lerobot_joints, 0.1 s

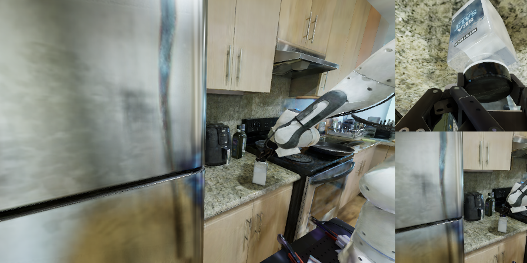R joints -4 -21 3 -165 5 171 -5, 456 -19 155, 44 -2 -90, 4 100 0, 55. Camera -58 617 484, 91 -37 -21, -38 -93 0
{"j1.pos": -3.9, "j2.pos": -21.5, "j3.pos": 2.6, "j4.pos": -164.7, "j5.pos": 5.0, "j6.pos": 170.6, "j7.pos": -4.8, "grip.pos": 63}

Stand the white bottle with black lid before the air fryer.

{"j1.pos": -4.3, "j2.pos": -21.3, "j3.pos": 2.9, "j4.pos": -164.6, "j5.pos": 4.8, "j6.pos": 169.7, "j7.pos": -4.6, "grip.pos": 93}
